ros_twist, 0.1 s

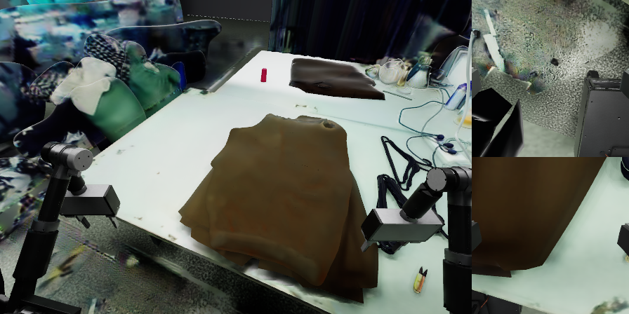R 459 -416 110, 0 0 -100, -1 -100 0, 82. L 530 426 117, -1 3 -100, 3 -100 -3, 82. Base. Camera 140 1 742, 75 0 -66, 0 -100 0

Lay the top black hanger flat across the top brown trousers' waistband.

right_twist: {linear: {x: 0.000, y: 0.000, z: 0.000}, angular: {x: 0.00, y: 0.00, z: 0.00}}
right_gripper: {position: 0.082}
left_twist: {linear: {x: 0.000, y: 0.000, z: 0.000}, angular: {x: 0.00, y: 0.00, z: 0.00}}
left_gripper: {position: 0.082}
cmd_vel: {linear: {x: 0.004, y: 0.001}, angular: {z: 0.00}}
